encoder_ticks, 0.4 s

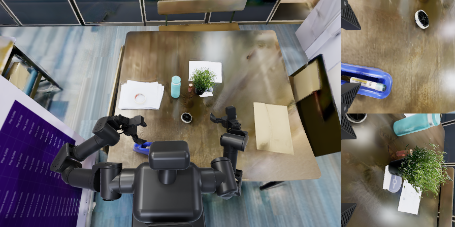R joints 5 -15 -22 -139 11 74 48, 479 -352 142, 79 19 -59, 25 -97 2, 108. L joints -26 63 -24 -147 13 65 -70, 316 131 166, 7 -50 -86, -100 -1 -7, 93. Camera -106 0 1255, 46 -2 -89, -3 -100 1
2104,1876,1803,461,2172,2888,2591,108,1755,2768,1777,372,2200,2790,1254,93

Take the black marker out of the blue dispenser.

2104,1876,1803,461,2172,2888,2591,108,1616,2742,1624,325,2156,2847,1188,80
